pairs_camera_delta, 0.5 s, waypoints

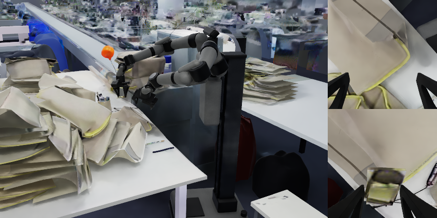R -275 -87 2149, 6 98 20, -96 0 29, 46. L -114 -23 1878, -12 59 80, 92 37 -14, 88. Camera 812, 0 -94 -34

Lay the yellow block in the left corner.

R: position x=+61 y=+12 z=-92 rotation rx=-14.6 ry=+30.3 rz=+2.4 grip=-43 | L: position x=-33 y=-64 z=+37 rotation rx=+18.3 ry=-20.1 rz=-10.0 grip=-1
